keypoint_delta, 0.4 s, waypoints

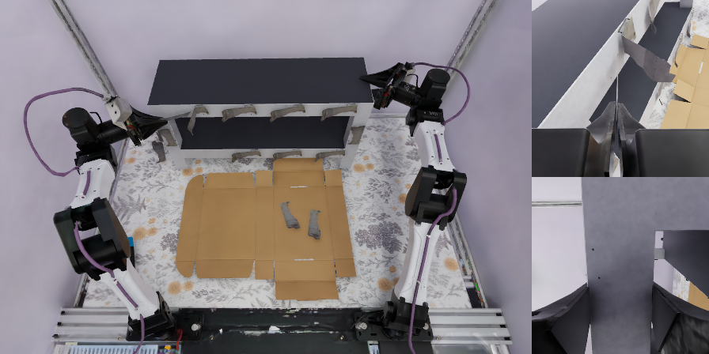R 269 672 727, -81 -1 58, -1 100 0, 50. L -298 662 591, 89 0 45, 44 23 -87, 2. Camera 977, -2 85 52, 100 2 0

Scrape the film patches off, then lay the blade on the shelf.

R500502500499546500501463499 L516497506500502499506499490
